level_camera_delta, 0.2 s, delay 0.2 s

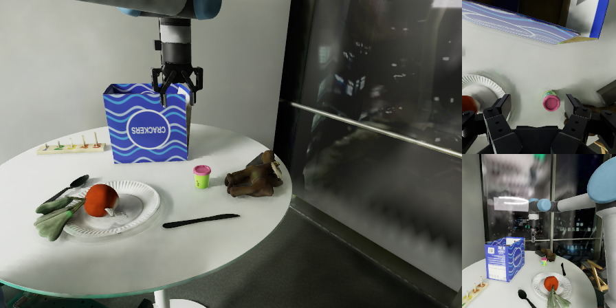R -137 208 753, 0 100 -1, 90 0 43, 69. Camera 438, 2 43 90, 100 -5 0

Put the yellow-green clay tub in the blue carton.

R533514465501491500499
